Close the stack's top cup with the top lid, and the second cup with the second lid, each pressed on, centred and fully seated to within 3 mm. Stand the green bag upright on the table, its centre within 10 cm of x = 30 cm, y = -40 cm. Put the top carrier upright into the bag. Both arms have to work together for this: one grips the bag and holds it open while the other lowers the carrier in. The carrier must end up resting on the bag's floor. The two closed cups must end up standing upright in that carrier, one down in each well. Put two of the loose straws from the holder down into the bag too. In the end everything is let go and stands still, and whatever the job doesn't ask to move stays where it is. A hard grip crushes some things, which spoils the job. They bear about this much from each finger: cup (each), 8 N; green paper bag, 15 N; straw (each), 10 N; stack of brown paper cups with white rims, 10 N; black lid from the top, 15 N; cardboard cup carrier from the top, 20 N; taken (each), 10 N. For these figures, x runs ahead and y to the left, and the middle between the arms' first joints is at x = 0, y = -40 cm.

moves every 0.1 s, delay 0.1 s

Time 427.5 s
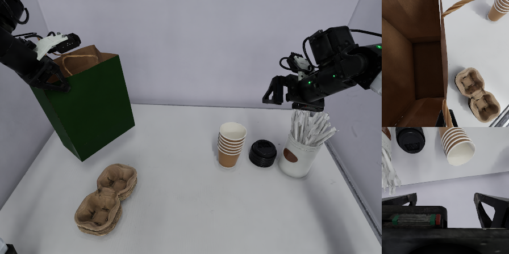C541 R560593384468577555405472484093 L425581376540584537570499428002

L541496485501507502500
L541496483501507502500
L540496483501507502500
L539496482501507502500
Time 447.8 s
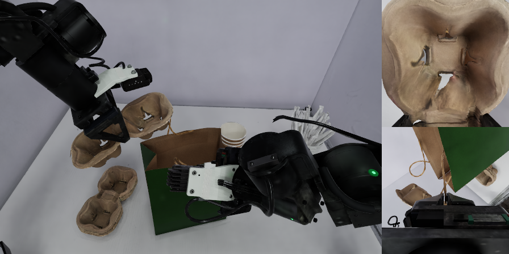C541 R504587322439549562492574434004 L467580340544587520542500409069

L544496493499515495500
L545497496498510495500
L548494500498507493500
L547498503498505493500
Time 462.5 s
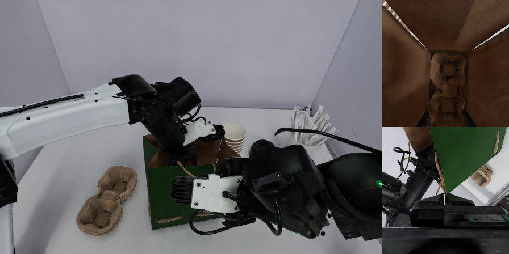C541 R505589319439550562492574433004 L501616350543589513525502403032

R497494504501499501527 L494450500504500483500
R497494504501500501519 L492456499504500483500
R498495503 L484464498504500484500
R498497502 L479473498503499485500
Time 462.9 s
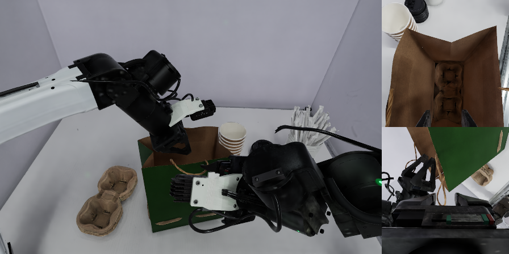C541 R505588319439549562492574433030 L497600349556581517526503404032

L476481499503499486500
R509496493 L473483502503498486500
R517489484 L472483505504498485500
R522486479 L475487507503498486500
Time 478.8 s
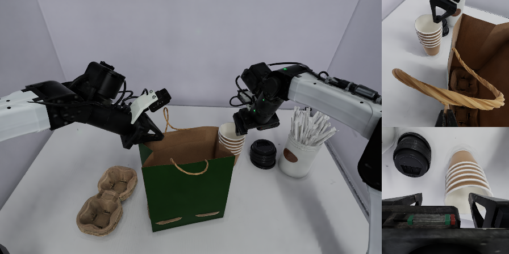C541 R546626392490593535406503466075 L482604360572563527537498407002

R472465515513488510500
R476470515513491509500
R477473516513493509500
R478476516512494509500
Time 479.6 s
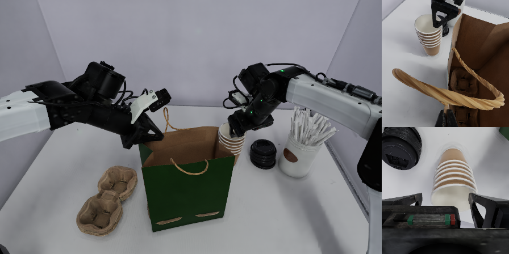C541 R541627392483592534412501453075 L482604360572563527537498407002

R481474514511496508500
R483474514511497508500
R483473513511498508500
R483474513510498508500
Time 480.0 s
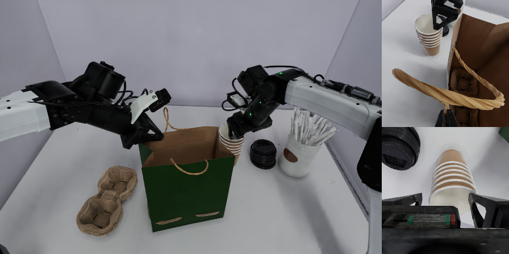C541 R540628392483592534412502452075 L482604360572563527537498407002

R483474513510498508500
R485475512510498508500
R488476511509499507500
R492478509507499505500
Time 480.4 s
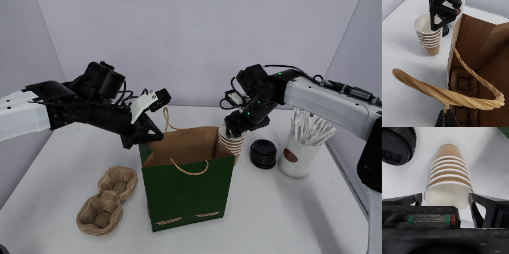C541 R538627393479590537413500450075 L482604360572563527537498407002

R496481506505500503500
R499485504504500502500
R500491501
R501497499
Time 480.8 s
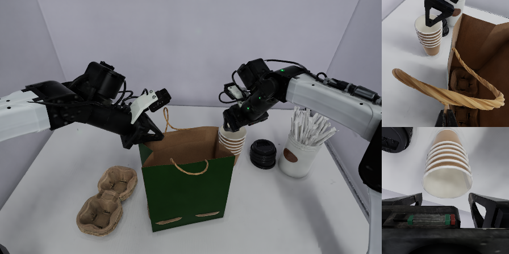C541 R536622396475587542413499450075 L482604360572563527537498407002

R502503499
R502506499
R502507499
R502507499
R502507499
R502506499
R502506499
R501506499
R501506499
R501506499
R501506499
R501506499
R505506500496508499518
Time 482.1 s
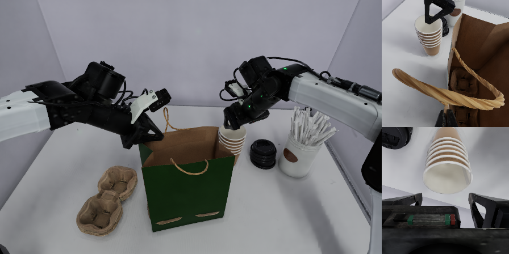C541 R536620396474586543413500450075 L482604360572563527537498407002

R508506500493516500518
R512506501492523500513
R513504504492528500500
R514501505493531500500
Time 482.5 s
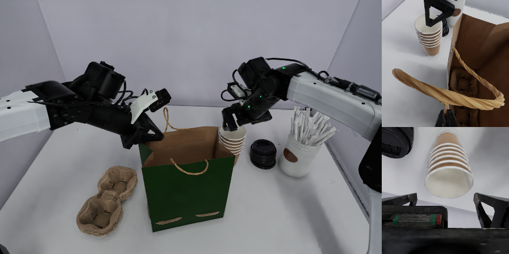C541 R538622395479589541409497459092 L482604360572563527537498407002

R515500505494532499500
R516500504495533499500
R518502503496533498500
R519502503497533498500
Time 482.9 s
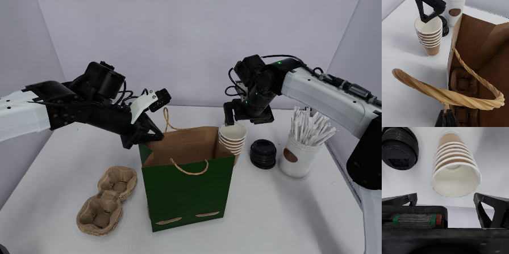C541 R541621396489591540401495485092 L482604360572563527537498407002

R520501503498533498500
R520501504499534498500
R520501504500534498500
R522503504500534498500
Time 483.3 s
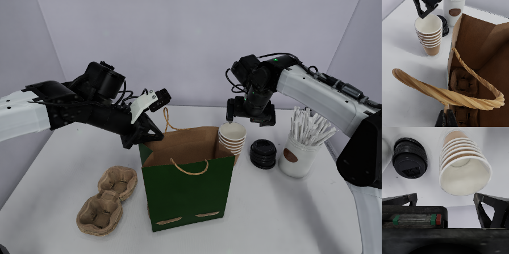C541 R545622397501592539401495513092 L482604360572563527537498407002

R523504504500534498500
R525506504500534498500
R527506504500534499500
R532509504500534499500
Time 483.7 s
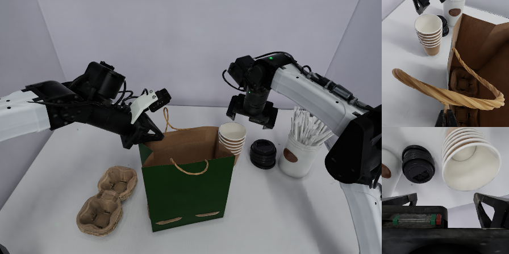C541 R548623398510592537408495539092 L482604360572563527537498407002

R534511505500534500500
R539517508500534500500
R541522510500534500500
R535530509497526497500
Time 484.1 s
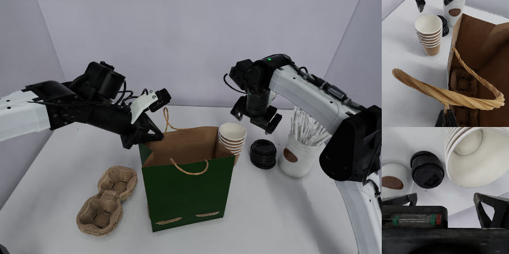C541 R553626399517593533422493562092 L482604360572563527537498407002

R529538506494520494500
R525544504492513492500
R523541503492510492500
R522526503495508493500
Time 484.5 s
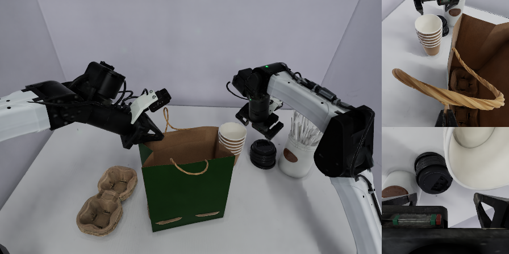C541 R558636401523594525433497574092 L482604360572563527537498407002

R523519503496507494500
R523519503496506494500
R522520502495506494500
R520517502496506494500
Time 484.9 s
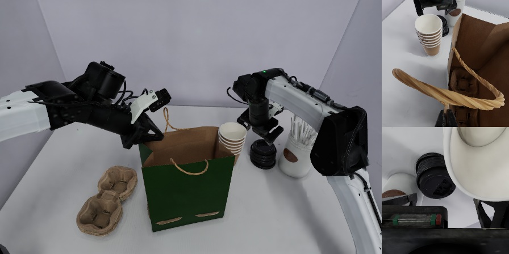C541 R561641402525594521436500576092 L482604360572563527537498407002

R518516501496505494500
R517513501497505494500
R517510501497505494500
R517510501497505494500
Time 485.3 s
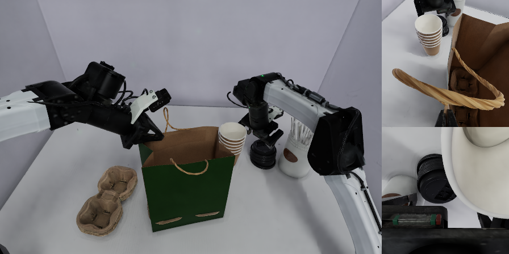C541 R563646402527595518437504577092 L482604360572563527537498407002

R518511501497505494500
R518508501498505495500
R517504501499504495500
R516502500499504495500
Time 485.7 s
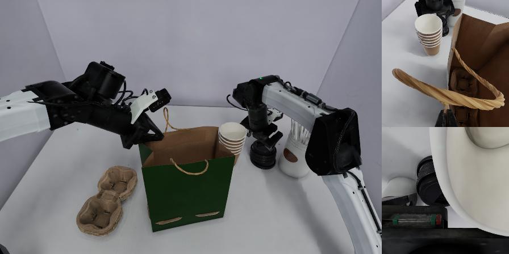C541 R563648402528595515437506578092 L482604360572563527537498407002

R515502500499504495500
R514502500499504495500
R514502500499504495500
R513502500499503496500
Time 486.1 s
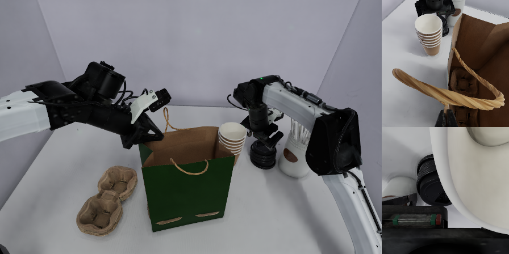C541 R564648402529594515438506578092 L482604360572563527537498407002

R510501500499502497500
R505499500
R501498500
R498498500
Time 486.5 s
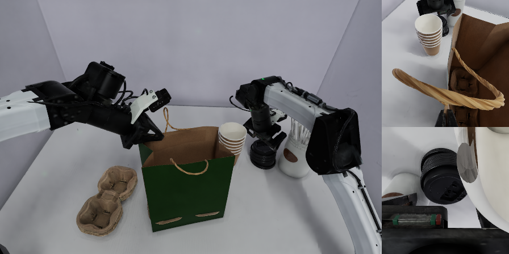C541 R568649402533594513440509580092 L482604360572563527537498407002

R498499500
R498500500
R498501500
R498501500
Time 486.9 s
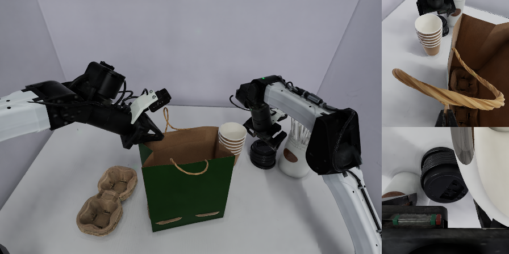C541 R568649402533593514440509580092 L482604360572563527537498407002

R498501500
R498501500
R498501500
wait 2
R499504499499500500500
R499508499
R500507499
R500508499498500499500
R500511498
R500512498
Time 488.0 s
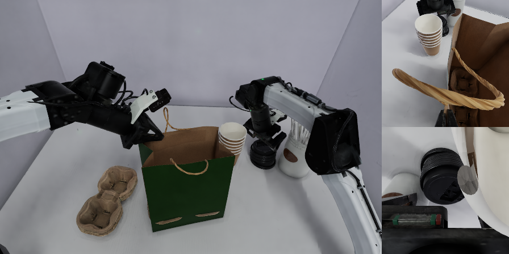C541 R568650402533593513440510580092 L482604360572563527537498407002

R501510498497500499500
R501509498
R501510498
R500507498
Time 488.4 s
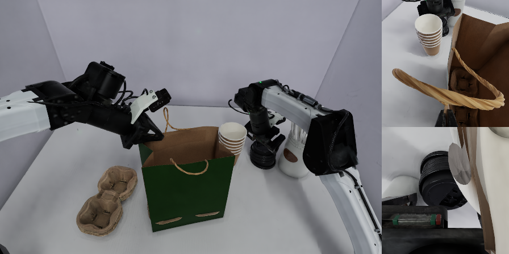C541 R568653402534593511441512579092 L482604360572563527537498407002

R500504498
R500503498
R501503498
R501504498
R501503498
R500502498
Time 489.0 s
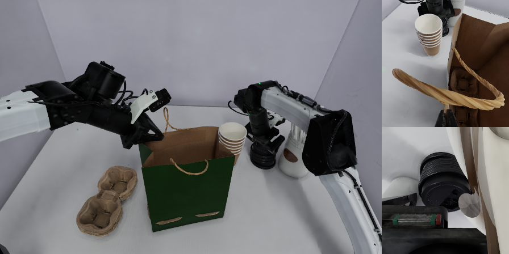C541 R568654402534593510441513579092 L482604360572563527537498407002

hold
hold
hold
R500498499
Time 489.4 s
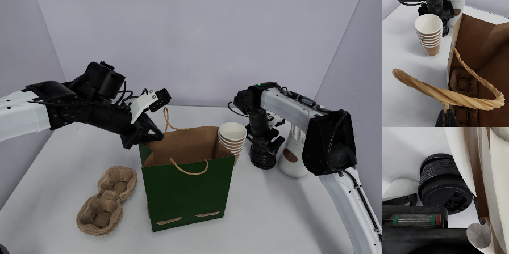C541 R568655402534593510441513579092 L482604360572563527537498407002

R500498499
R500498499
R500498499
R501498499
R500498499
R500498499
R500498499
R500498500
R500498500
R500497500
